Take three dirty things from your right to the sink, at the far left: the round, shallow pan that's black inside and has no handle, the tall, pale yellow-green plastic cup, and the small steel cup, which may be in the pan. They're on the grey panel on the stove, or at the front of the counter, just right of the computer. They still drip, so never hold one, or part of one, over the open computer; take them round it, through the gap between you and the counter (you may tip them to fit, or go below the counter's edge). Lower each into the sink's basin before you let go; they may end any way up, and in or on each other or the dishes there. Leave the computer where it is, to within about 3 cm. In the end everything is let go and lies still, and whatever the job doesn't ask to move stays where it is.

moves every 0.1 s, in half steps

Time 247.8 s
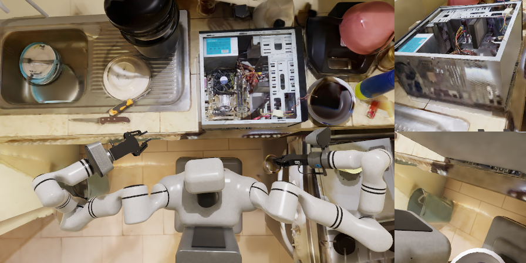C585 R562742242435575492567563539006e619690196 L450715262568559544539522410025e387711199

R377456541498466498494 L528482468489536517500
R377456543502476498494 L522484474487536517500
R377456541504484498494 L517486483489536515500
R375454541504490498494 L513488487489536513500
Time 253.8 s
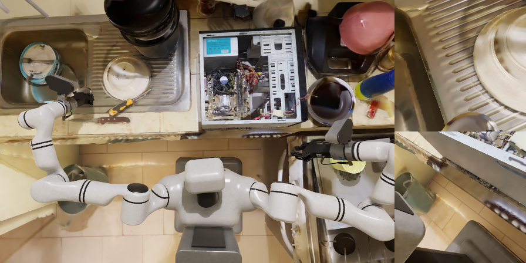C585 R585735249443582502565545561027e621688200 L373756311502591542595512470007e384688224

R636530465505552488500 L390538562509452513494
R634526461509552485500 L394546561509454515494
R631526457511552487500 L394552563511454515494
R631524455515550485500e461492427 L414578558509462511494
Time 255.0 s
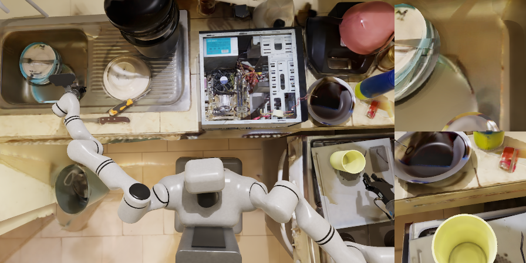C585 R656746226499582557599506492027e606692171 L341794328469584544595527516007e399710250

R512500493 L504504504
hold
Le496502494
Le496502494
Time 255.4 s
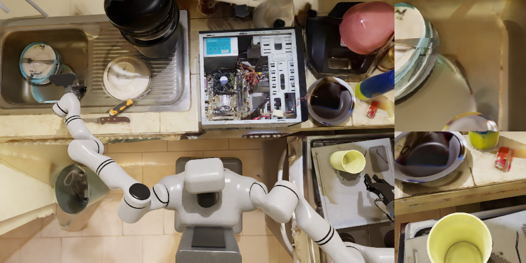C585 R657746226501582557599505491027e606693171 L342795329469585544595526516007e399711251

Le495502492
Le495502492
Le495504492
Le495504492
Le495502492
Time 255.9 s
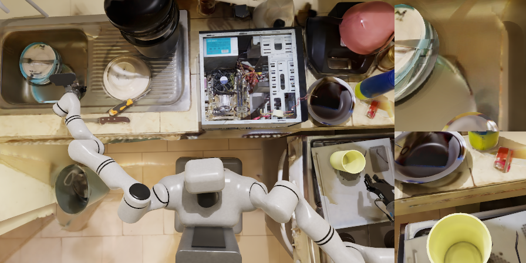C585 R657746226501582557599505491027e606693171 L342795329469584544595527516006e399711251

Le493502492
Le493502492
Le493502492
Le493502492
R500514532 L498498500500498502514e493502492
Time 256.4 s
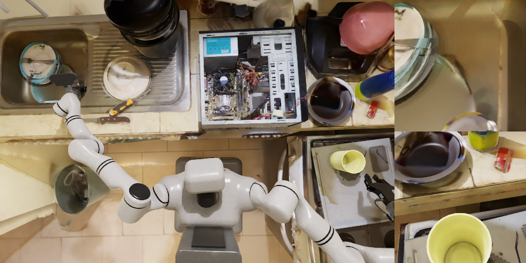C585 R657746227501582557599505491027e606693171 L342795329469585543595527516007e399711251

R502526564 L500500500500498502512e493502492
R499544570 L500502498500502500509
R500556560 L498502496
R498552536 L500480498
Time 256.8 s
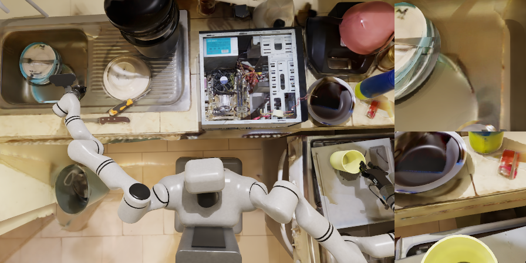C585 R658755238501582557599505491027e608699173 L342794329469584544595526517017e398710249

R498540522 L508458499
R499524510500500502473 L501416492
R498512506500500502473 L499386484
R500504502500500500484 L499372484
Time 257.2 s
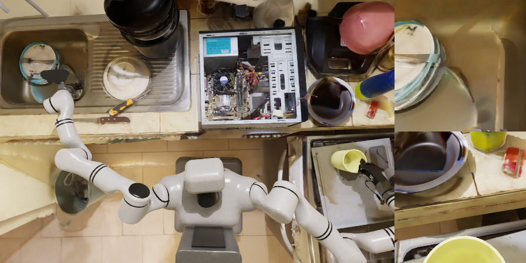C585 R657759241501582558599506491003e608702174 L344777328469584544595526517017e391702242

L503380480
L507406479
R500504498 L507424481
R500504498 L505462486
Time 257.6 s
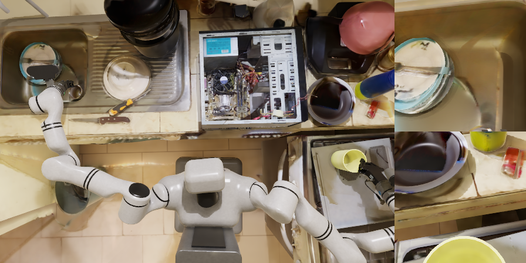C585 R657759241501582558599505491003e608702174 L345759325469584544595527516017e388693238

L499488492e498502494
L502506494e500510498
L504510494
L504510494
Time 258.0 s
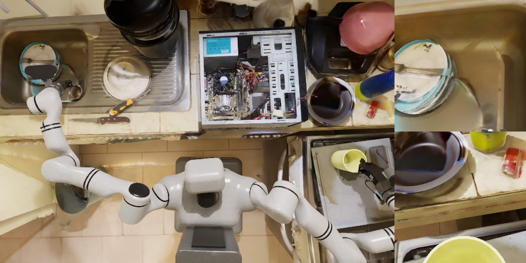C585 R657759241501582558599505491003e608702174 L345758325469584544595527517017e387693237

L502508496
hold
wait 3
R498472498 L515494485500508500509
R494440498 L530486468498518498509
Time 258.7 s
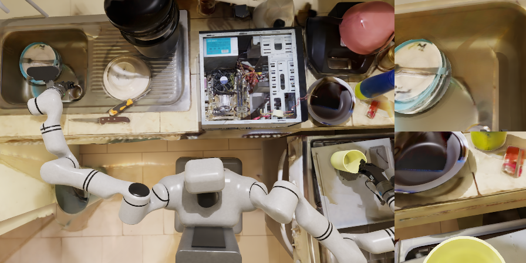C585 R657756240500582557599506490003e608700174 L348758323472585545596526512022e386693234

R455426513496482506498 L546476445498528496506
R413434524491466513498 L555470430498534496500
R388452534489458517498 L562468417496538496500
R378468537491454517498 L566470413494540496500
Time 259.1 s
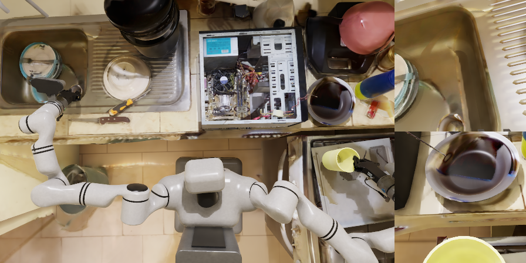C585 R639745245480584550598516512003e612692178 L362751311488586550596522485025e383688218

R370476535491452517498 L570470415494540496500
R370472533493450517498 L572470415494540496500
R370466531495450516498 L575470419494542496500
R372464529495450514498 L577472421492540495500
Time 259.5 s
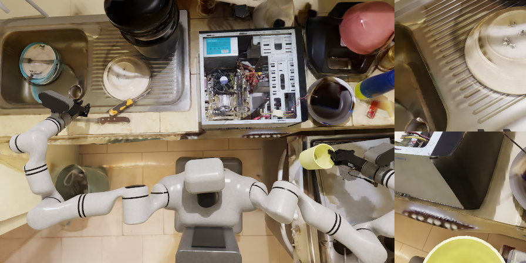C585 R613740251455583534586529542003e616690186 L378744296506587549588519455025e383684205

R371460525495448512498 L579472424492540495500
R373458521497448510498 L581468430492542497500e504496476
R373458517496448506498e516460555 L586466432492542499500
R373462515496448504498e512450563 L590464436494542498500
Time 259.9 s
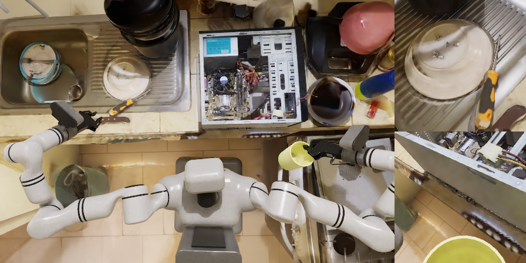C585 R587733254441580513564537568003e620685197 L396737283522589540570514430025e384682201

R375462519498452500498 L588462438492542499500
R373462523502454498498 L588460440492544499500
R373462525508458495498 L588458446492544499500
R374462527512464493498 L589458450492544499500
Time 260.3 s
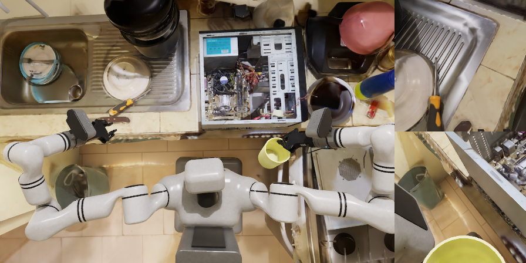C585 R562726259441580496543536583003e620675212 L414729271535590526546508412025e384677202

R371468523514472493498 L583456456492544497500
R371470519516478495498 L581458458490544495500
R368476511512484497498 L578458463489542493500
R366478507510488499498 L576458467491542493500
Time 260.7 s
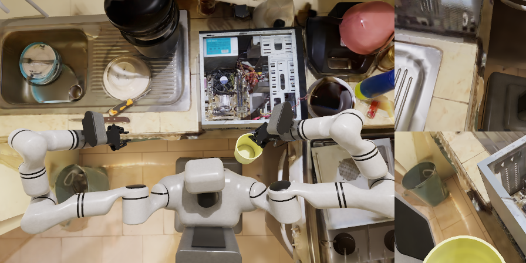C585 R536722262443582494534530589003e615665226 L431721262545589507517499401025e386670210

R364480503512490503498 L570460471491542491500
R362482502510492505498 L568462473491542487500
R362488498508494505498 L565462477491540485500
R359492496506494506498 L563464478491540485500
